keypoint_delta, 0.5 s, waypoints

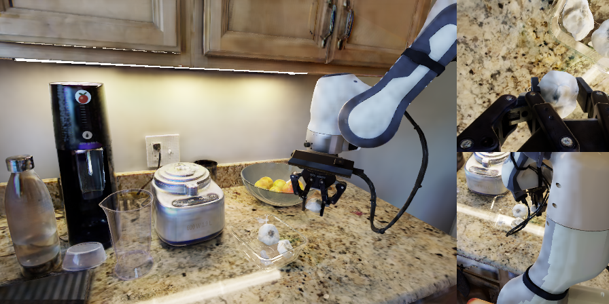R 242 339 598, 1 100 1, -88 1 48, 42. Camera 465, 1 30 95, 100 -5 0

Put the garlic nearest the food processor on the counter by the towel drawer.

R710508546460501516529501477
